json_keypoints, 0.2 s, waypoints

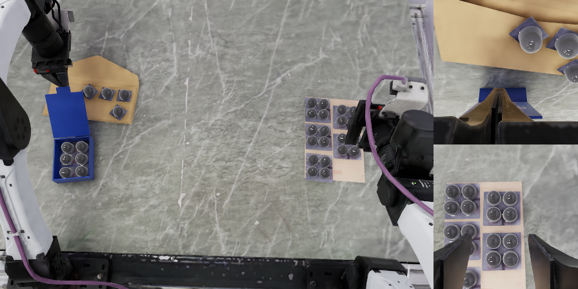R 323 -324 124, 86 -6 -51, -7 -100 0, 59. L 409 339 81, -5 -1 -100, 13 -99 1, 0. Camera 15 -10 833, 33 0 -94, 3 -100 1
{"right": {"points": [220.6, -317.4, 185.7, 326.1, -284.9, 124.4, 320.9, -363.3, 124.2]}, "left": {"points": [414.3, 340.3, 201.3, 410.2, 328.9, 81.5, 407.7, 348.7, 81.4]}}

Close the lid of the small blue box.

{"right": {"points": [220.6, -317.4, 185.7, 326.1, -285.3, 124.5, 320.9, -362.9, 124.3]}, "left": {"points": [374.5, 334.9, 241.9, 372.8, 324.5, 121.9, 370.1, 344.3, 121.9]}}
